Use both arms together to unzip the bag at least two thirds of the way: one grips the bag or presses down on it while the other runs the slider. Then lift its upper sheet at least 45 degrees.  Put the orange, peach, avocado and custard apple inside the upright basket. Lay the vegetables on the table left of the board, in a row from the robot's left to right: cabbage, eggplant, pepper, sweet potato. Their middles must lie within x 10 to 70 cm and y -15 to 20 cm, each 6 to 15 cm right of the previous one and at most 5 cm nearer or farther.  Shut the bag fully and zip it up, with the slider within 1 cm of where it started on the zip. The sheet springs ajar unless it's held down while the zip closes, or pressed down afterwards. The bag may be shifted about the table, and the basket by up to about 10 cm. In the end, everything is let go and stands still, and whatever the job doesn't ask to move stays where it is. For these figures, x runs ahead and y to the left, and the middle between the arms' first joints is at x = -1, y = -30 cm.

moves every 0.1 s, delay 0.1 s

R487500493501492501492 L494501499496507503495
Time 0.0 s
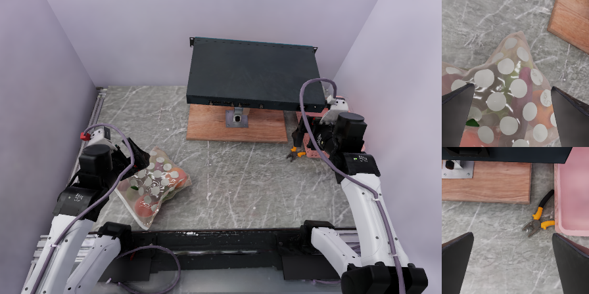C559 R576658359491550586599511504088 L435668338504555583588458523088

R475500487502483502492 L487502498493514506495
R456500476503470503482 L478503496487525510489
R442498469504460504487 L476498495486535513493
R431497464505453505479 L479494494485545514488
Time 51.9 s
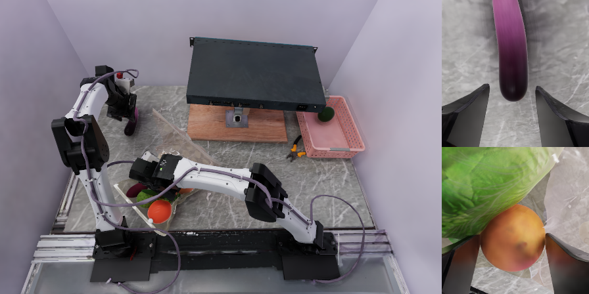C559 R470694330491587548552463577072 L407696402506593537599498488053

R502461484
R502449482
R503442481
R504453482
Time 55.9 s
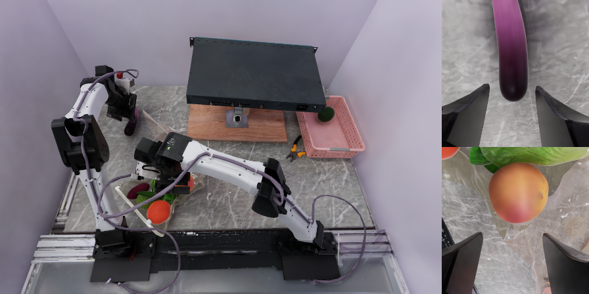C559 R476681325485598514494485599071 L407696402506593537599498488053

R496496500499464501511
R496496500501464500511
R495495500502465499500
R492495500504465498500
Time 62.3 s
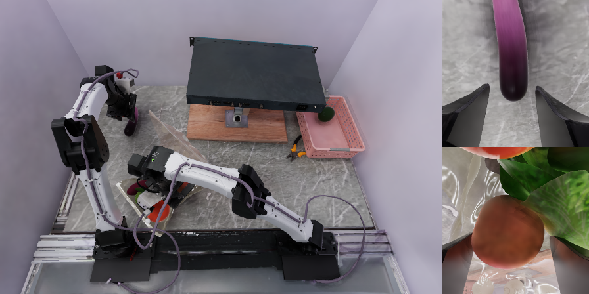C559 R470697330501600510422495562082 L407696402506593537599498488053

R498499499
R498498500
R498498500
R498498500
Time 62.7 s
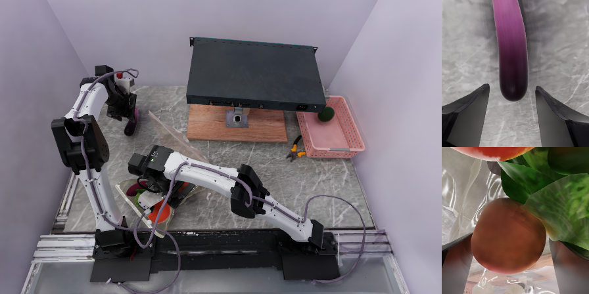C559 R471698330502600508422496562082 L407696402506593537599498488053

R498497500
R498497501
R499497501
R500498501
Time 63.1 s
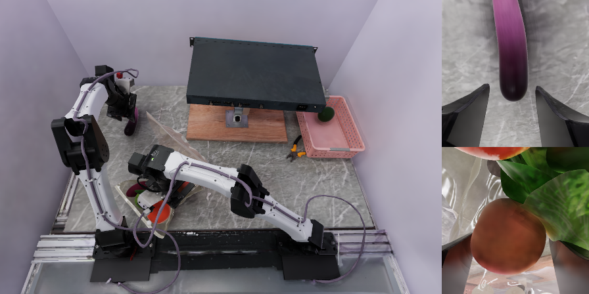C559 R470698329501600506422497562082 L407696402506593537599498488053

R500498501
R500498501
R500498501
R500498501
R500498501
R500499501
R500501501
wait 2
R500501501501500500460
R500501501501500500460
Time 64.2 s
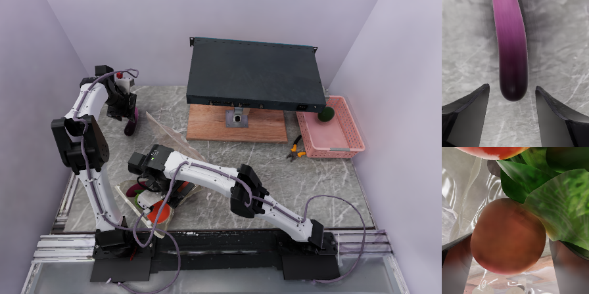C559 R470698329501600506422497562078 L407696402506593537599498488053

R500501501501500500460
R501501501501500500460
R501501501501500500460
hold
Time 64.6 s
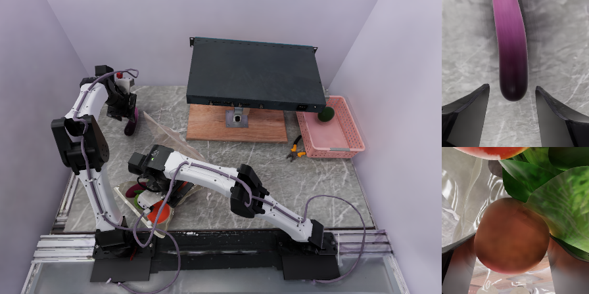C559 R470698329500600506422496562074 L407696402506593537599498488053

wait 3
R500493500503500500490
R499487500506500501490
R498476499509500503490
R497466499513500505490
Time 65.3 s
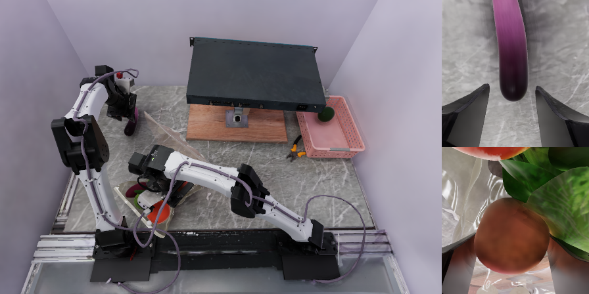C559 R470698329500600507422496562074 L407696402506593537599498488053

R495453497515500507490
R494440497517501510490
R495433496517502511490
R498429497516503511490
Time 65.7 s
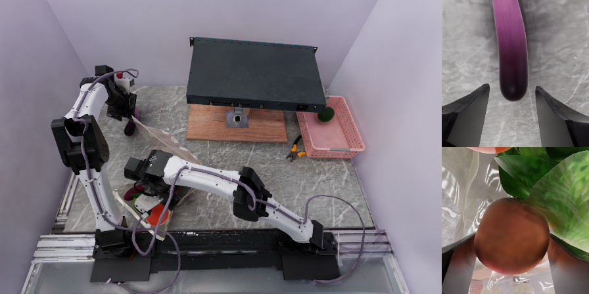C559 R467693328496599516421487560074 L407696402506593537599498488053

R503440500513504508490
R507453503510504505490
R513465504507504502490
R514470503506503500490
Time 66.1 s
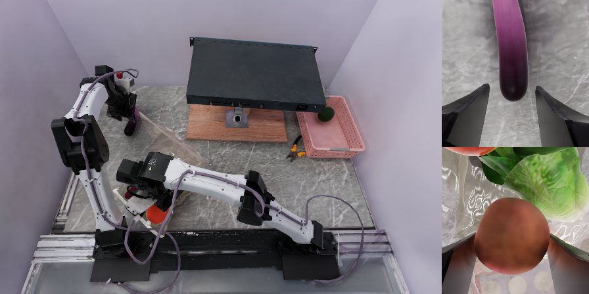C559 R464684327488596524422476558074 L407696402506593537599498488053

R514471503505503500490
R514471503505503500490
R512472502504502501490
R509477501503501501490
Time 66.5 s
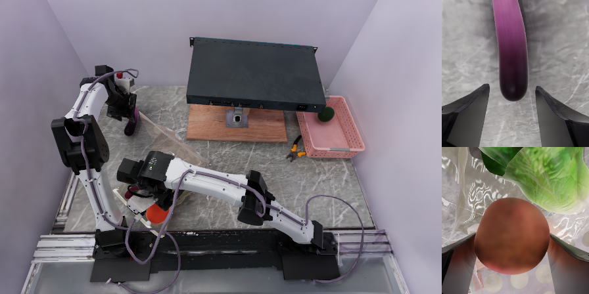C559 R466682327489596527423475559074 L407696402506593537599498488053

R505487500
R502498500
R500508499
R499510499
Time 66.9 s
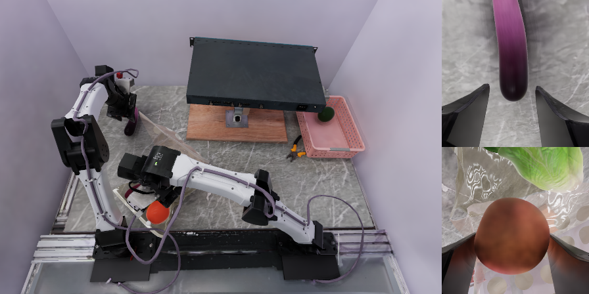C559 R468675328487595530424471559074 L407696402506593537599498488053

R498510499
R498509499
R498509499
R498509500
R498509500
R498508500
R499506500
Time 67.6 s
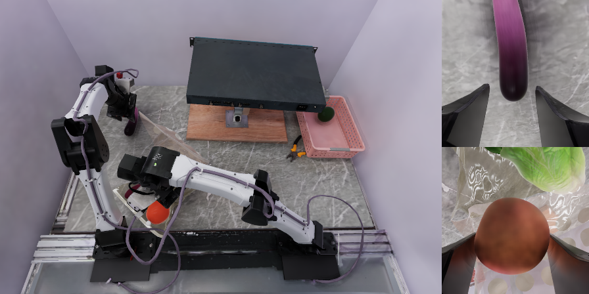C559 R468676328488595530424472559074 L407696402506593537599498488053

R499503500
hold
hold
hold
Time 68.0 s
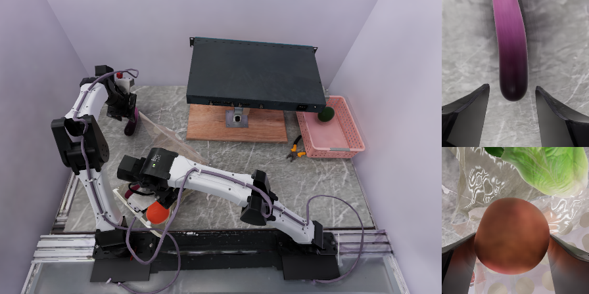C559 R467677328489595529424473559074 L407696402506593537599498488053

hold
hold
hold
hold
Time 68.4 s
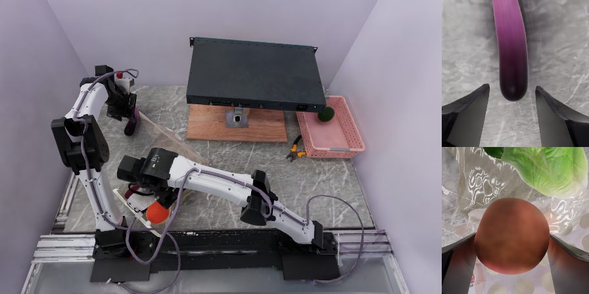C559 R467677328489595529424473559074 L407696402506593537599498488053

R500497500
R500497500
R500497500
R504489484495502505490 L503489486
R508481468490504508490 L505478472498500500500
R518468449484508513490 L511461450497501499500
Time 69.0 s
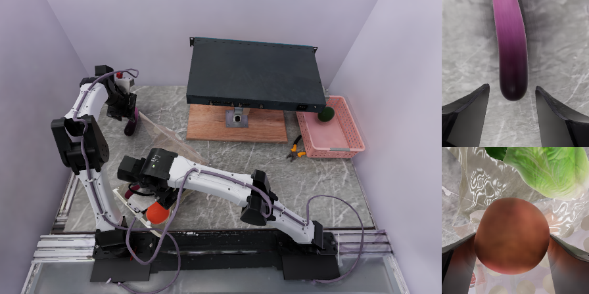C559 R467678327489595528424474559074 L407696402506592538599498488053

R522451436480512519490 L514448435496501498500
R535443436477518521490 L517443421496502498500
R545442442475522521490 L518443414496504498500
R556453461476530517490 L520450410497506500495
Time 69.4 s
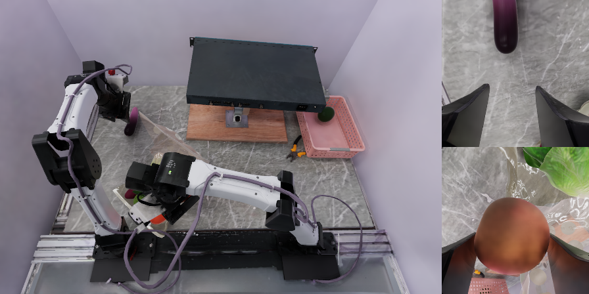C559 R477667310479597512432476570074 L410676385506591541599499488053

R562462477476536513490 L520455409497509502495
R560473495478541509490 L524466411498513506494
R557480509480545507490 L527473413498517509500
R554487516483546504490 L533488416498524514500
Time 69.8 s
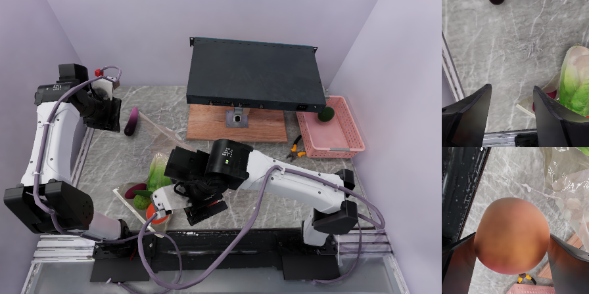C559 R496654303467595502460484590074 L416655360506588548598504482048

R553492517484545503490 L534498418497529517500
R552494518485546503490 L532513425496533520500
R552496519486547503490 L529522432495536522500
R552496521487550503490 L524532442494538523500
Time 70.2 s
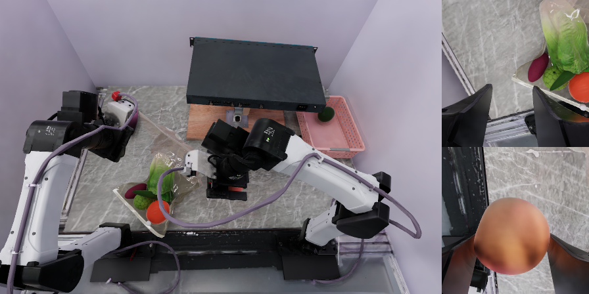C559 R512651310465594505504496600074 L429649335510584553587519454047

R551498522488552503490 L519536450494539525500
R551500523488555503490 L514541458495539526495
R552502523488557504490 L511542463497540527495
R553503524489559504490 L507545469499542527500
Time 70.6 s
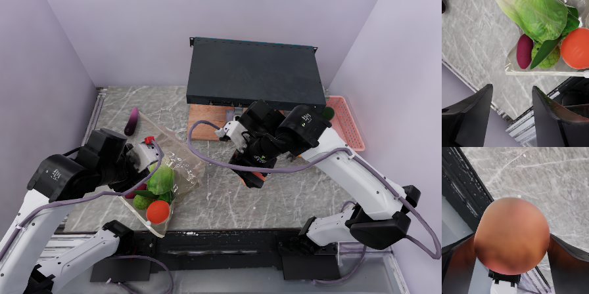C559 R529650319467593515553505585074 L440656319517586548553533422044

R553503524490560505490 L505545473502542528500
R551503524491559505490 L504545480505542527500
R550504524492558505490 L504544485507541527500
R549504524493554504490 L501537493508533523500
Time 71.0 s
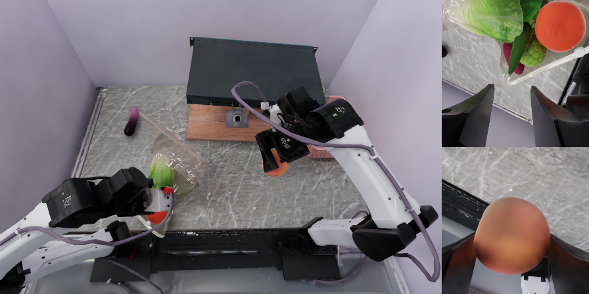C559 R546650327474593525591514540074 L445668308523588542503542409042

R548504524494552503490 L501530499509526519500
R549503525496548503490 L500518504507515513500
R550503525496546502490 L500510506506508509500
R554503528497544501490 L500506506504502507500
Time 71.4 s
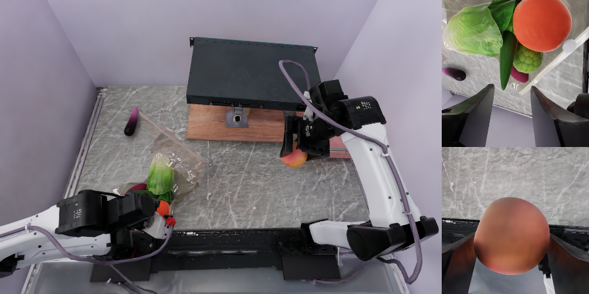C559 R559650334484594530598519495074 L446676305522589540474545415042

R557503533497543501490 L499506506503501506500
R564502541499540499490 L499507505502500506500
R570499547501538498490 L499507504502500506500
R571499553503531496490 L499507503502500506500
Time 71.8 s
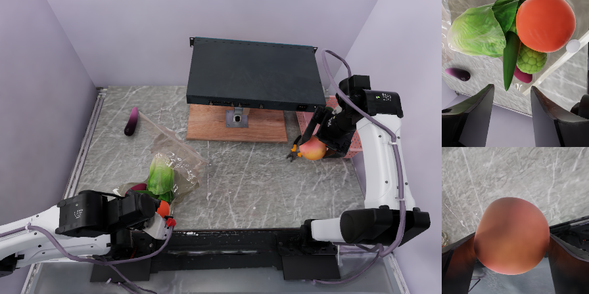C559 R578652343497595530584518449074 L446676306522588542472547416042

R571501557503524494490 L499504503501500505500
R565507562503515493490 L499502502
R562511566502508492490
R553519571502501492490
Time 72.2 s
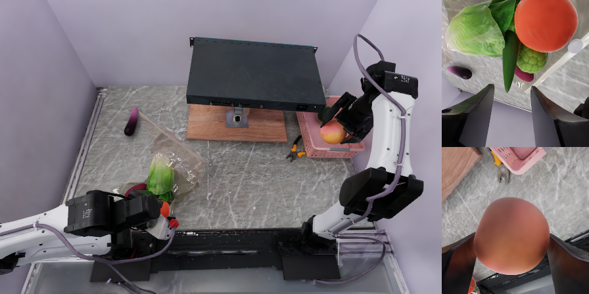C559 R598654359507595529570516431074 L446677307518588543469547417042

R547524575503496492490
R536534578504495493490
R529540579504495494490
R521547571505500496490
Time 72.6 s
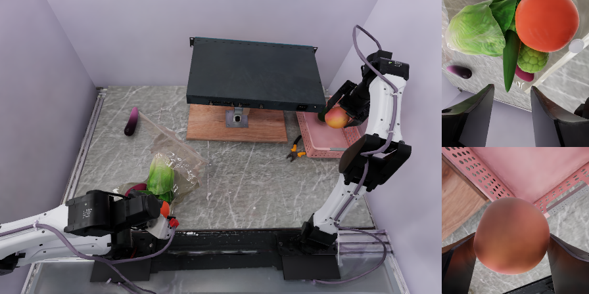C559 R609663381510595529572513432074 L446677307518588543469547417042

R514553564506503497490
R508556542506504498490
R505557528506504498490
R505560517505503498490
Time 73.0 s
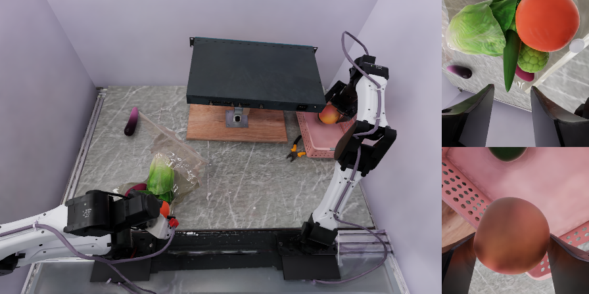C559 R613681396510595530572513432074 L446677307518588543470547417042

R506554515506503497490
R508536519509502496490
R508525519510502496490
R508511518509502496490
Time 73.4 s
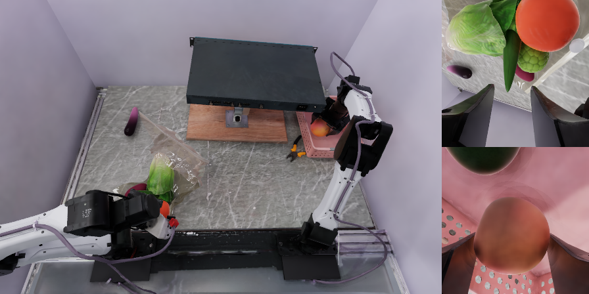C559 R612699395509596527571512431074 L446677307518588543470547417042

R506504514507502496490
R505499512506502497514
R504499508504502497513
R504499506503502498512
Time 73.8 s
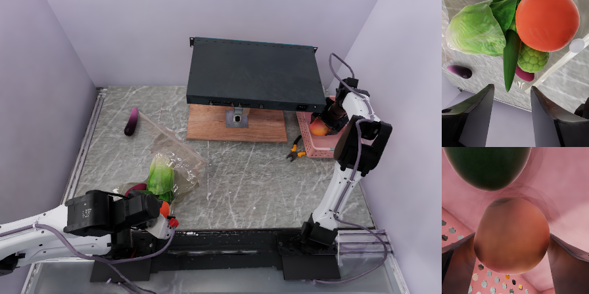C559 R613702398511594532572515432079 L446677307518588543470547417042

R503498505502502498500
R502498503
R502499502
R501499501
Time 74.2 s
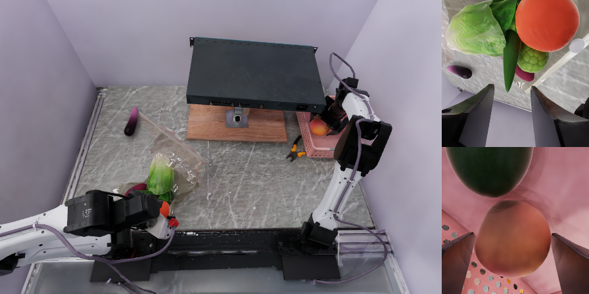C559 R614702399513593534571515431086 L446677307518588543470547417042

R500483499
R499468498
R499449497
R499432498
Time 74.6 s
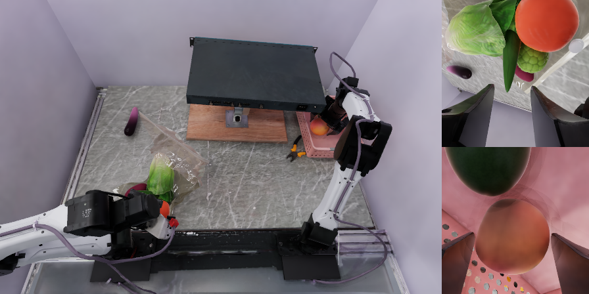C559 R614700399513594533570514431086 L446677307518588543470547417042

R498431496
R497437490
R496460487497500501500
R495481486495500502500
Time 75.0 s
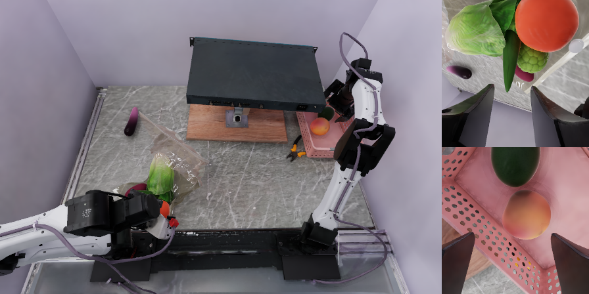C559 R615680402515591538571517431086 L446677307518588543469547417042

R495498486494500502500
R496500490495500502500
R498498494
R498498496
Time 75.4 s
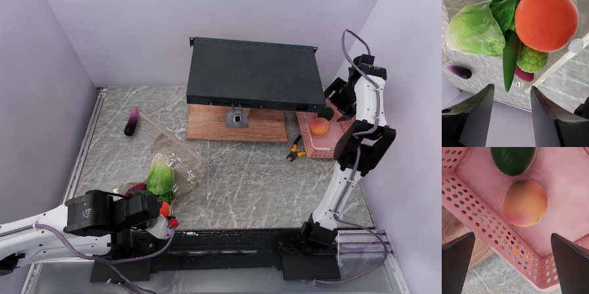C559 R614678399514593535570515431086 L446677307518588543469547417042

R499498498
hold
hold
hold
